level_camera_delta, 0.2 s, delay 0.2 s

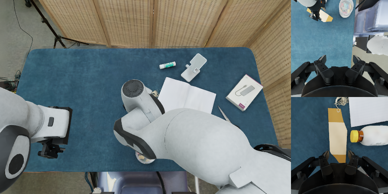R -38 812 216, 0 100 -1, 87 -1 -50, 61. L -268 558 84, 1 100 0, 1 0 -100, 85. Camera 868, 0 93 36, 100 0 0

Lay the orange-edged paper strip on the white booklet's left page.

R500512500500499500519
